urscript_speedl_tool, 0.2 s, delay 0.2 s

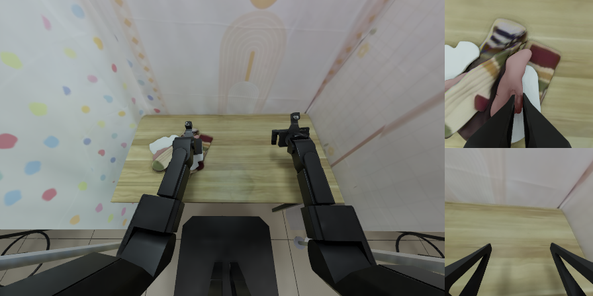R 284 517 384, 6 56 83, 99 -12 1, 99. L -138 583 334, -1 90 43, 100 -1 5, 12. Base. Camera 629, 0 87 50, 100 0 0

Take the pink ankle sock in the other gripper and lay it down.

speedl(in_tool([0.000, 0.000, 0.000, 0.00, 0.00, 0.00]), a=5) # right
rq_move(3) # right
speedl(in_tool([0.008, -0.027, -0.045, -0.02, -0.07, 0.09]), a=5) # left
rq_move(255) # left
set_base([0.000, 0.000, 0.00])
